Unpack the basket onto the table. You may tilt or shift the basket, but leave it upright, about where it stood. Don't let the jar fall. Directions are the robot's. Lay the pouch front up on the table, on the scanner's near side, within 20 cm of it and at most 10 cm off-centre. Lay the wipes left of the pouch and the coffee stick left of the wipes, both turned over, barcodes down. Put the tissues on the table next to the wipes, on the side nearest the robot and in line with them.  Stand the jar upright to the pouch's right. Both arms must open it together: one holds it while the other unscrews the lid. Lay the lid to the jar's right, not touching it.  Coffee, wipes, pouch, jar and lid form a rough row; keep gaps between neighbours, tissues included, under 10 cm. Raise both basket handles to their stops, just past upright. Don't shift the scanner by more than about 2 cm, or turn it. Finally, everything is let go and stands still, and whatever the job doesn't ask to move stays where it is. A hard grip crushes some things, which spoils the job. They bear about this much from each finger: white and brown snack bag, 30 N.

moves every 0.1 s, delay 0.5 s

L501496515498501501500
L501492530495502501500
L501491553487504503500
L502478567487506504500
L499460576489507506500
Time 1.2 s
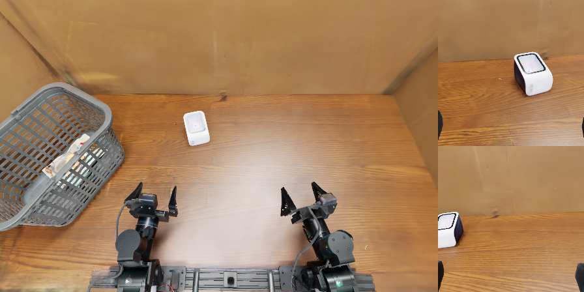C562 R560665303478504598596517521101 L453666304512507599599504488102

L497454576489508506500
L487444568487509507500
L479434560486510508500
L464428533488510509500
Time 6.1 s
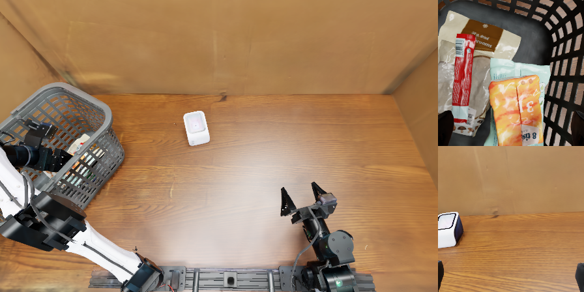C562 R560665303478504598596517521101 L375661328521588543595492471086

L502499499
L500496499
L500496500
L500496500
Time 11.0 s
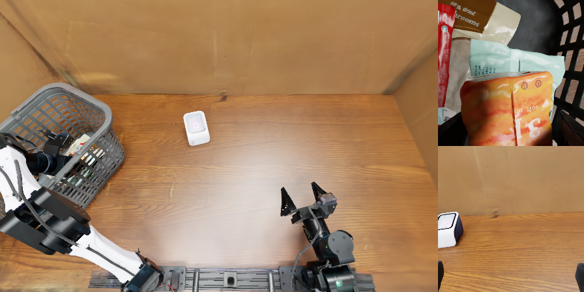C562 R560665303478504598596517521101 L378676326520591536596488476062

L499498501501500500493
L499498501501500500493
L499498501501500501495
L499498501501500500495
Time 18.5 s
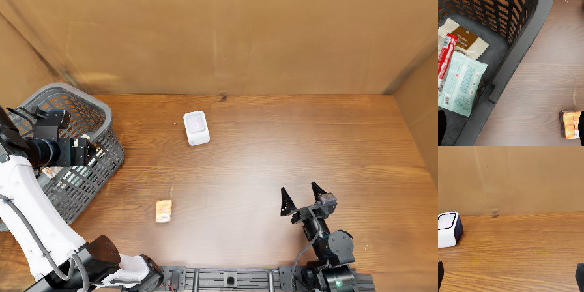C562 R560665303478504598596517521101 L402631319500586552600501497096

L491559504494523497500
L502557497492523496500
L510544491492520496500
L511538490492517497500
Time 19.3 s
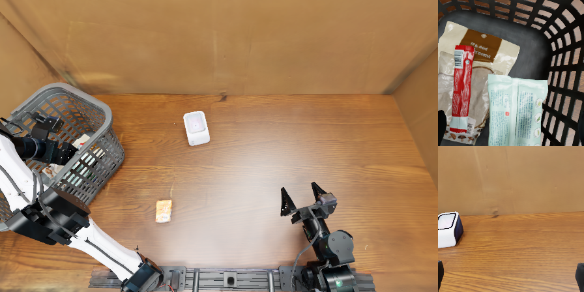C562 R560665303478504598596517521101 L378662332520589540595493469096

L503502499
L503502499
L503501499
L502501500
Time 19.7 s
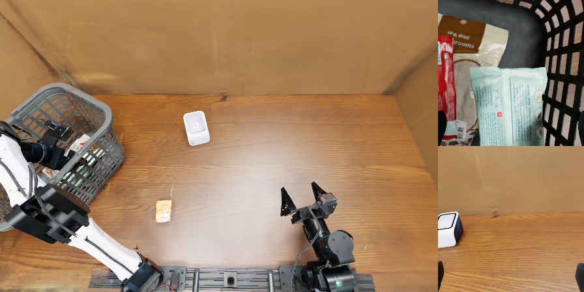C562 R560665303478504598596517521101 L379669330525591533591490461096

hold
hold
hold
L501506501
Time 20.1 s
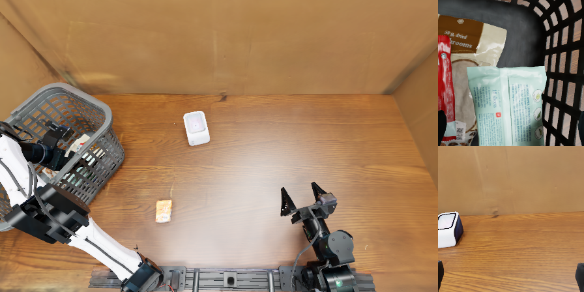C562 R560665303478504598596517521101 L380670330525591533591490459096

L502513500
L502519500
L502517500
L501510500503499502500
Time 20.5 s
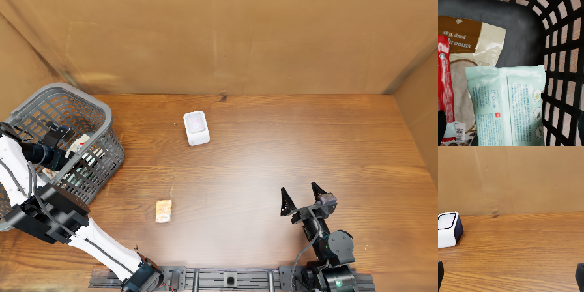C562 R560665303478504598596517521101 L380670330525591533590490459096

L501503500503499503500
L501495500503499503500
L502492499503499502500
L502490499502499502500
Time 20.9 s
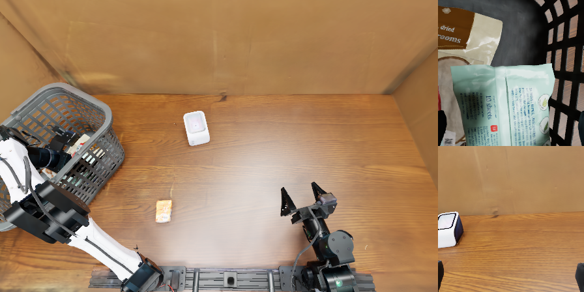C562 R560665303478504598596517521101 L380679329528591530590486459096

L502488499
L501487500502499502500
L501487500503500502500
L501487500503500502500
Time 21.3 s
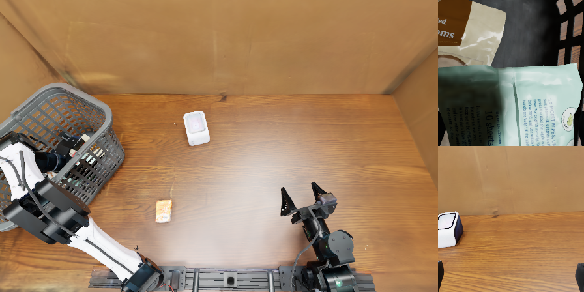C562 R560665303478504598596517521101 L380685329528591531590486459096

L501487500502499502500
L501487500
L501489500
L501492500
L501498500
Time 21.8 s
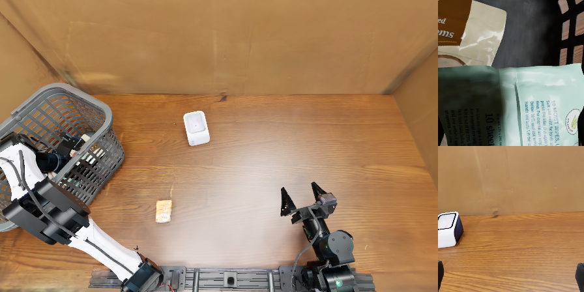C562 R560665303478504598596517521101 L380686329528591531590487459096

hold
hold
L501501500500500499495
L501501500500500499495
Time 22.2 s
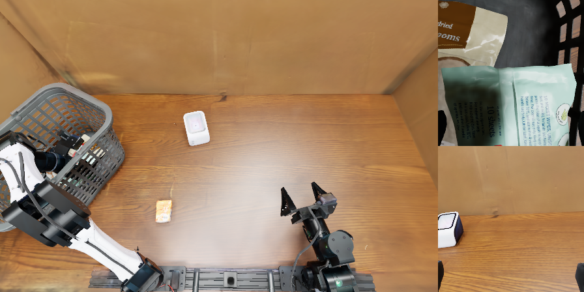C562 R560665303478504598596517521101 L380683329526591533590490458096

L500501500500500500494
L499501501500500500494
L499501501500500500494
L499501501500500500494
L499501501500500500494
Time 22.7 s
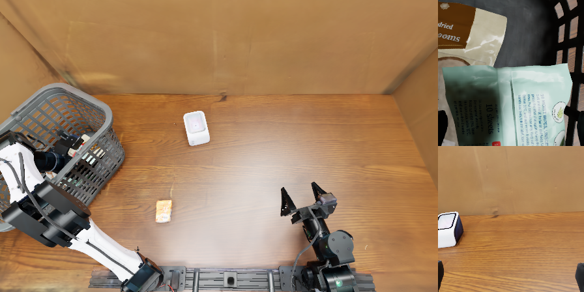C562 R560665303478504598596517521101 L380682329526591533590489458095

L499501501500500501494
L499501501500500500494
L499501500500500500494
L499501500500500500494
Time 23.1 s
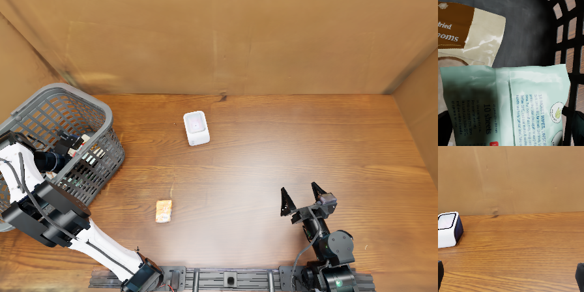C562 R560665303478504598596517521101 L381682329526591533590489459086

L499501500500500500494
L499501500500500501494
L499501500500500500494
L500501500500500500494
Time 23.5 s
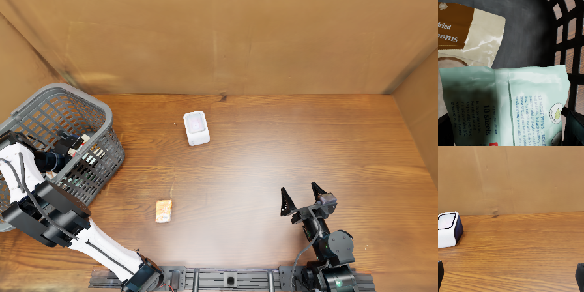C562 R560665303478504598596517521101 L381682329526591533590488459078

L499501500500500500494
L499501499500500500494
L500501499500500500495
L500501500500500500507
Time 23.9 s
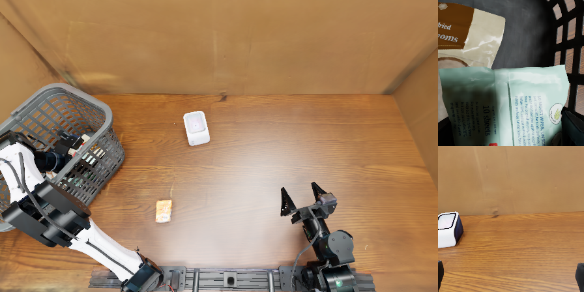C562 R560665303478504598596517521101 L381682329526591533590488459070

L500492499
L500483499
R495499514498498501500 L497458508505497500500
R490498528497497503500 L493437517510493500500
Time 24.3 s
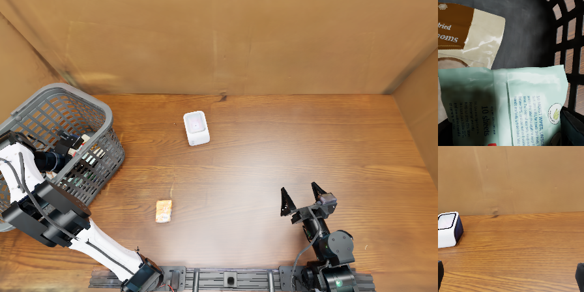C562 R560665303478504598596517521101 L381682329526591533590488459068

R483506549489494505500 L493427531518486497500
R477504562486491508500 L496430540522481493500
R471493570487489511500 L504434544524478486500
R468486571489488513500 L512435545524476481500
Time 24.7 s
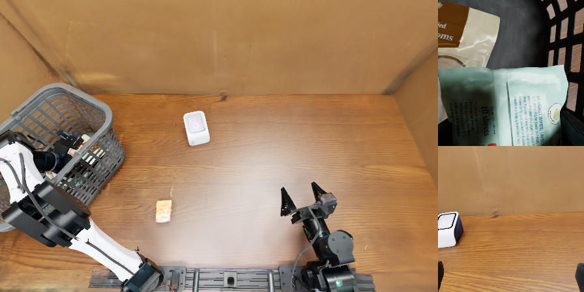C562 R560664303478502598596517521101 L382679328528591532590487459068

R465480569489487515500 L524434547523477476500
R462476568489485517500 L537426542521477472500
R456475561485483521500 L557425532517480467500
R452474554482482524500 L572431522512484462500
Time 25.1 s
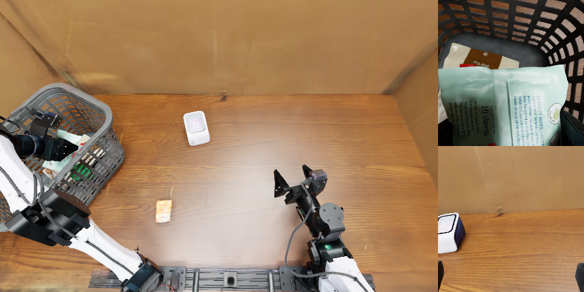C562 R555666320473512595594523524101 L379654337520583552595496469068

R449471533480482528500 L583452511503490457500
R449469516479482530500 L586471505497496454500
R448470490477482531500 L586488500493500454500
R450470475476482531500 L586495496492503456500
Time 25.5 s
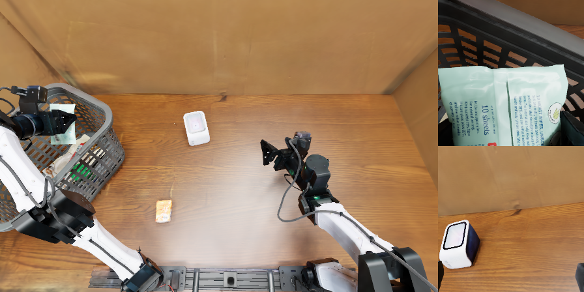C562 R545664345460523589587540529101 L384638353520564574598483489068

R452471461474483531500 L587499491492505457500
R454465453475483531500 L587500487491506458500
R455457451476484531500 L587504484490507458500
R457460450474484531500 L586509483489507458500
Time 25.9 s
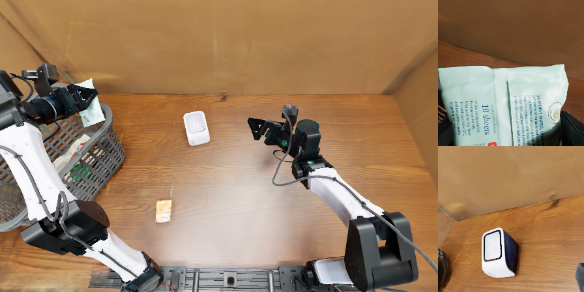C562 R534658357443528577572563530101 L407624358533551580588453494068

R460471462473484528500 L584515483486506459500
R463480473472484525500 L581520483483505459500
R470487487476487520500 L572522486483503462500
R474493497478488515500 L563524489482500464500
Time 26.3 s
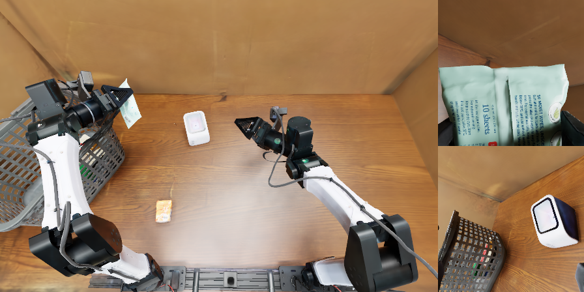C562 R517651347422524558541590518101 L438627358558534574558419491068

R483494501485492510500 L544521496483496471500
R490491500492495506500 L531517502485494477500
R494491498497497503500 L512512508488492485500
R495492499500497502500 L501511511491492491500
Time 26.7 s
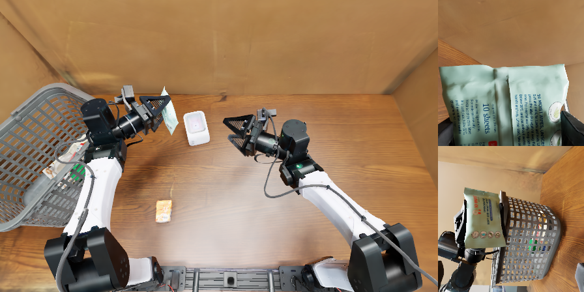C562 R505639337410508542511599504101 L468631353575510565525404485068

R495492499501498502500 L494508511494493495500
R495493500 L495505509497495498500
R496495500 L496506507498496499500
R498498500 L496505507499496499500
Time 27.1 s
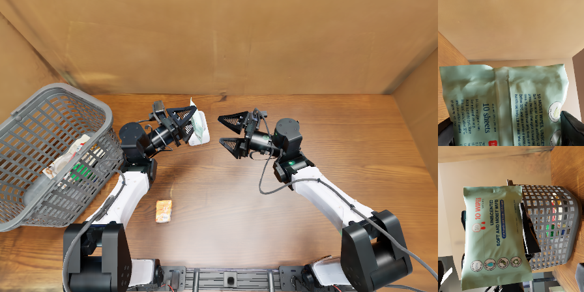C562 R501640337407506536501599488101 L486636348579496561499400494067

L497505506499497499500
L498503503
L499501501
hold
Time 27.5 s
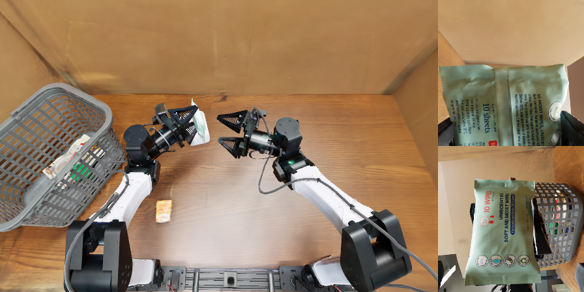C562 R500638337406504534500599488101 L486637349577495564494400500067

hold
hold
R492500503
R484500505
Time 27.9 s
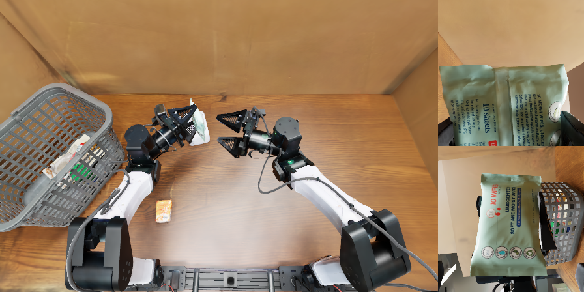C562 R499638337406504534500599488101 L485638351575495566493400501067

R474501507
R469501509
R473501509
R478501509499504499500
R486501508499504499500
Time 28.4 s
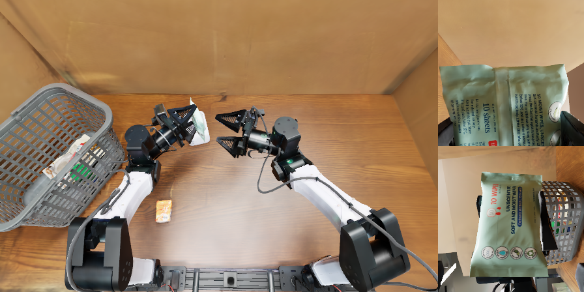C562 R498638337406503533500599489101 L485638351575495566493400501067

R490502507499504499500
R495503506499504499500
R499505506498504499500
R501504506498503499500
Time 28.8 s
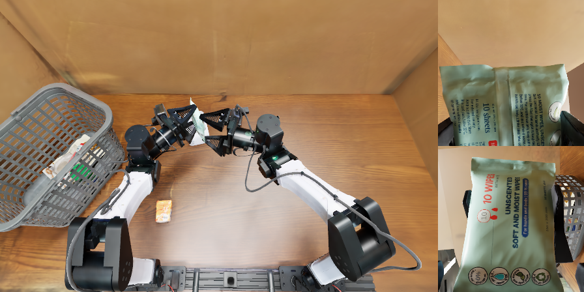C562 R487637337405503530500599489101 L485638351575495566493400501067

R502504505498503499500
R502504505499503499495
R502504504499503499495
R502503503499502499494
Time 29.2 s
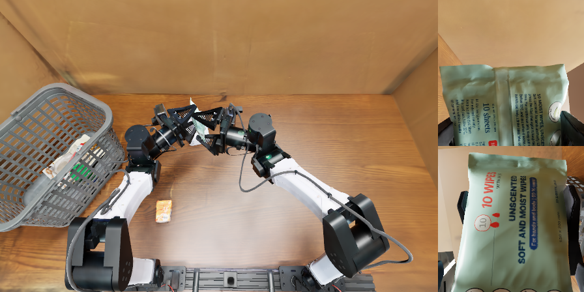C562 R483637338405503531500599490101 L485638351575495566493400501067

R501503502499501499494
R501501501500501500494
R501500501500500500494
R501500501500500500494
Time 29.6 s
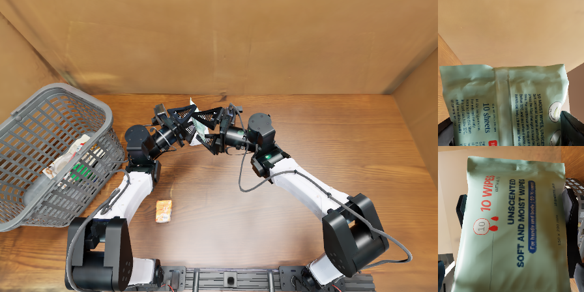C562 R483637339405503532500599489098 L485638351575495566493400501067

R500500500500500500494
R500500500500500500494
R500500500500500500494
R500500500500500500494
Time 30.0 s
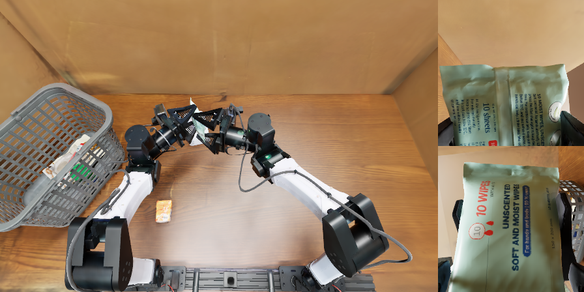C562 R483638339406504533500599488090 L485638351575495567493400501067

R500500500500500500494
R500500500500500500494
R500500500500500500494
R500500500500500500495
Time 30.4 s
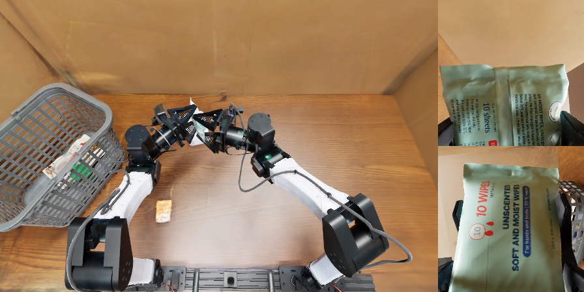C562 R483638339406504533500599488081 L485638351575495566493400501067

R500500500500500500507
hold
hold
hold
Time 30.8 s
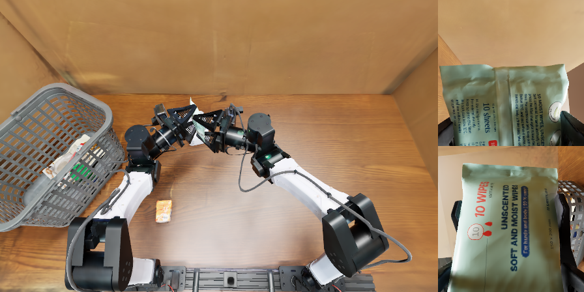C562 R483638339406504533500599488077 L485638351574495567493400501067

hold
L500500500500500500535
L500500500500500500535
L500500500500500500518
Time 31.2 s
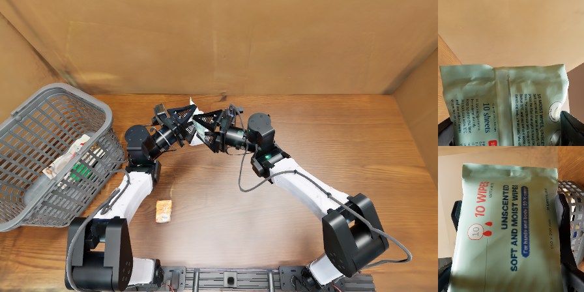C562 R483638339406504533500599488077 L485638351574495567493400501067

hold
hold
hold
L491500497
L483500494
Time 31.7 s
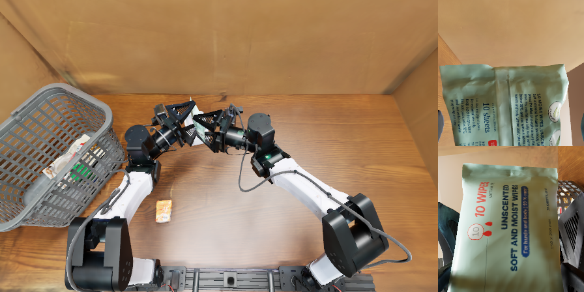C562 R483638339406505533501599488077 L485638351574495567493400501100

L462495488501500505495
L444488482503501511495
R495509498502500494500 L438477480507504522494
R490518495504500487500 L445466482513508533494
R481528491510500477500 L450454485522512541494
R474530489516499471500 L451449487530514546494
R472533490521498467500 L448455493533515549494
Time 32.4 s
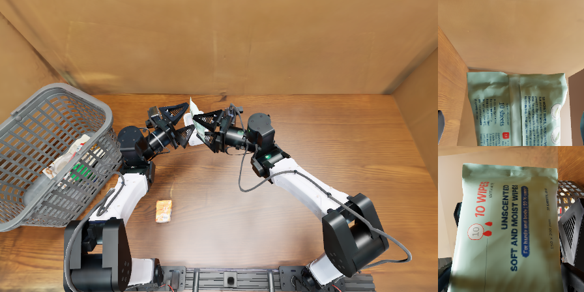C562 R483638339406505533501599488077 L476641350573500569494400506098

R473536493523498465500 L443469499530514551494
R474539496524498464500 L438479503527514552494
R475540498523499463500 L434483505526513553494
R476540498523499463500 L430489506523512553494
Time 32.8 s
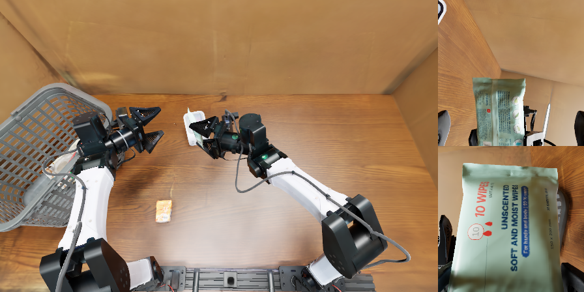C562 R480648336408524532519597482077 L455638345571525565517403519090

R477539499522500463500 L428495504518511552494
R478538500521500462500 L422505504513509550494
R479538501520501462500 L418513503509509549494
R480539502520501463500 L417528503504508542494
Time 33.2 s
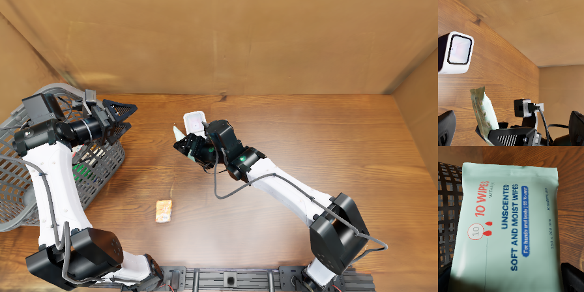C562 R471661331419550531551586493077 L441628342566541563550413504082

R480539502520501463500 L419539503501507537494
R482541502519501466500 L426552503497506528494
R483541503518501469500 L432557504495506523494
R492536506514501480500 L440564503492506517494
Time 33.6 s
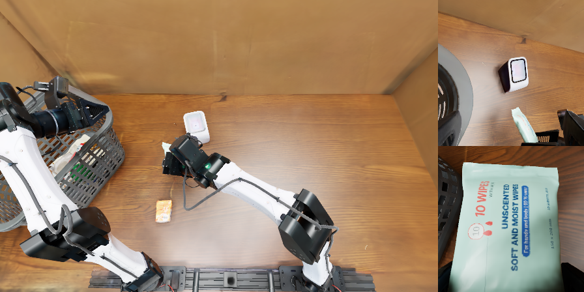C562 R460679325448577537584553508077 L415624343545559567586452485073

R497530510511501490500 L444569502490505514494
R502519509508501496500 L450572500489506513494
R505515508505501497500 L454573498487506512494
R509518504503501495500 L461572494486507513495
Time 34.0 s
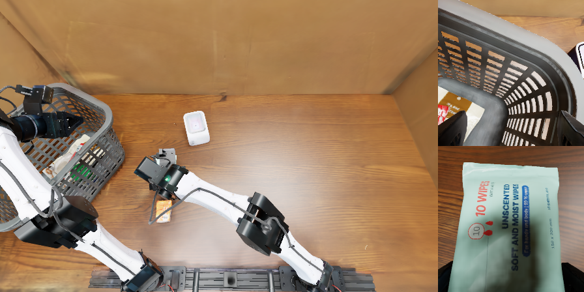C562 R452696322480586546598514515077 L391637345526570566597483481065

R509518502502501495500 L464570493485507514500
R508516502501500495500 L472556489487507513500
R508514501501500495500 L478548488488507511500
R508512501501500496500 L486534490491505507500
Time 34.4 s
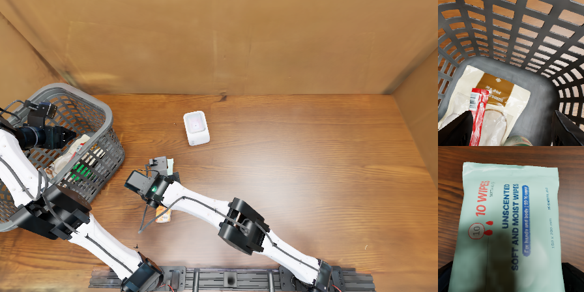C562 R448705322488584554599503516077 L375659346519580557597493478056

R508510501501500496500 L491522492494503504500
R508509501501500496500 L494515495497502501500
R507507501501500496500 L496511497
R506506501501500497500 L496510497
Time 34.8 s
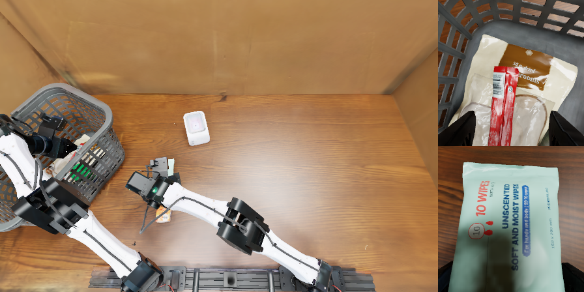C562 R449707323489583555599502516077 L365677345511588546596503472053

R504504501 L496510497
R502503501 L497509498
L498506499
L499502500
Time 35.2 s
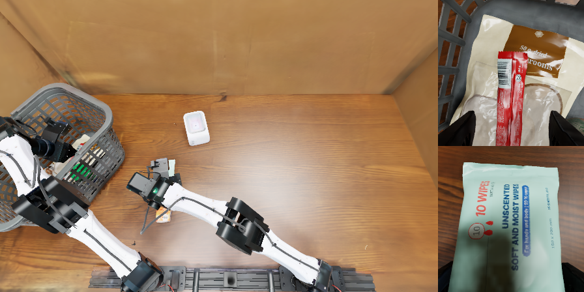C562 R449709322490583555599501516077 L363682344507591541595506469053

hold
hold
hold
hold
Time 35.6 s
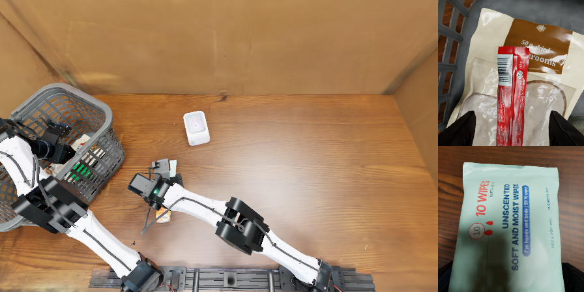C562 R451710323492583555599499516077 L362684343508591540595506469053

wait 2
R499498501
R499497501
R499498501 L500498501
R499498501
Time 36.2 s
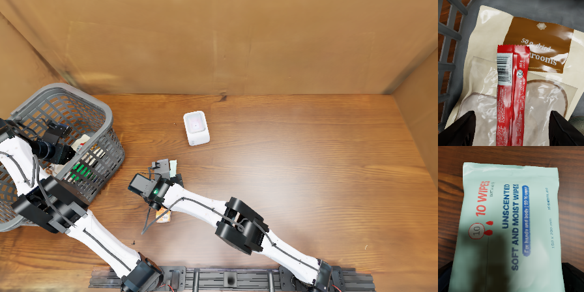C562 R451711323492583555599498516077 L362685343508591540595505468053

R499498501
R499498501
R499498501500500501524 L499502500500499501500
R499498500500500500524 L498504499500499502500
R500499500500500500513 L497510498500500503500
L499515494
R502494499 L500514493
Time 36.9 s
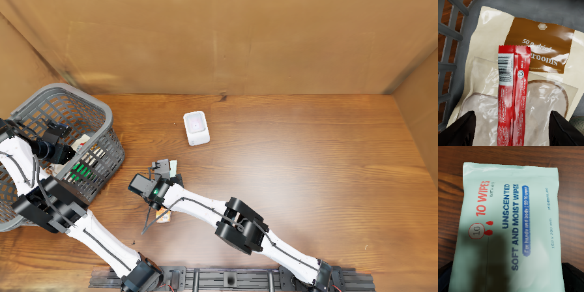C562 R451711323492583555599498516077 L362685343508591540595506468053

R502486499 L501512494
R501471499 L502510495
R499459500 L502506496
R506448496 L502506495
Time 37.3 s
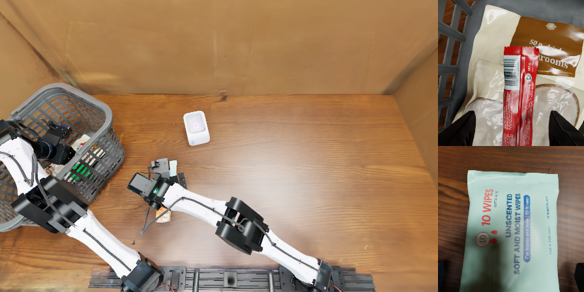C562 R450710323491583556599499516100 L361688344507591541595507468053

R513442493501500503500 L503508495
R519443490501500503500 L503507494
R520442490502500504500 L504507494
R514457492501500504500 L504507494
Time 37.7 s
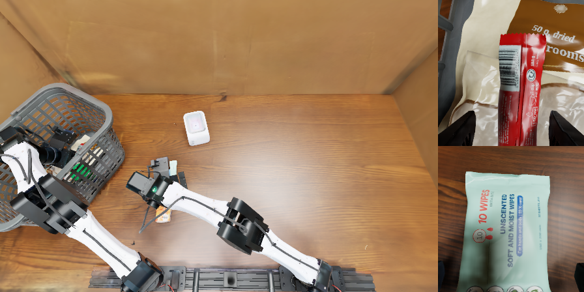C562 R451706322494584555599497516100 L360695343506591541595507469053

R510475494 L504506494
R507489496 L504506494
R507494496 L504506494
R506492496 L504506494
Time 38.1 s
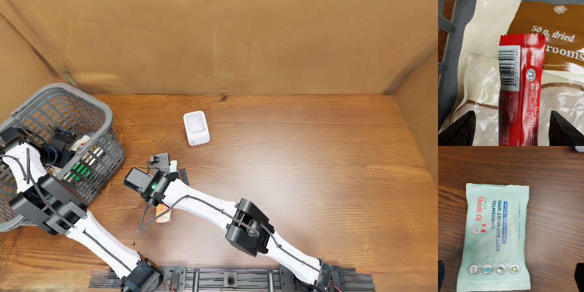C562 R455694321494584555599496516100 L360695344505590542595509469053

R506492496 L503506494
R504490497 L503506494
R501488498 L502505496
R500491499 L502505496
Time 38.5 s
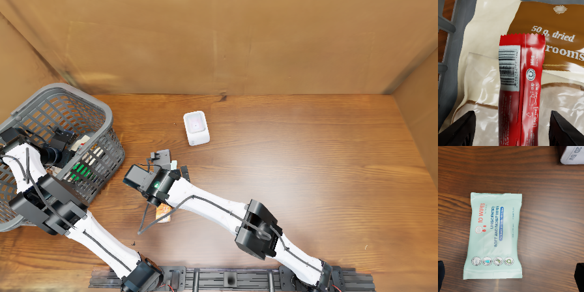C562 R456687320492583556599499516100 L360696344505590543595510469053

R500497499 L502505496
R500502499 L502505497
R500504499 L501504497
R500504500 L501504498
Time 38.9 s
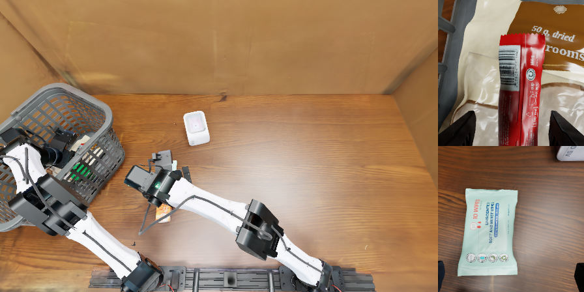C562 R458687319493583555599497516100 L360695344505590543594510468053

R500503500 L500503498
R500503500 L500503498
R500503500 L500503498
R500503500 L500503499
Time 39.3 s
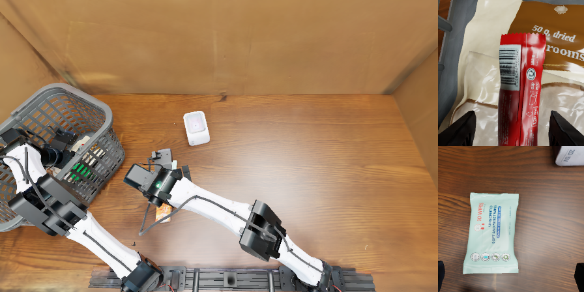C562 R458684319492583556599499516100 L360696343505590543594510468053

R500503500 L500502499
R500502500 L500502499
L500502500
L500502500
L499502500
